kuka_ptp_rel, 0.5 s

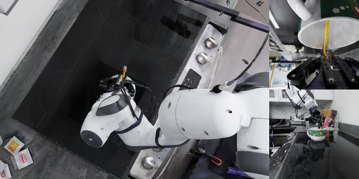R joints 19 29 -2 -111 -58 117 133, 608 10 112, 16 -75 -64, 98 21 -1, 17. Camera 411 268 1152, 12 -22 -97, -88 -48 0

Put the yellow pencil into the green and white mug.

PTP_REL {A1 2.61, A2 -5.57, A3 1.17, A4 0.67, A5 3.69, A6 -5.99, A7 -3.92}
GRIP(83.6)
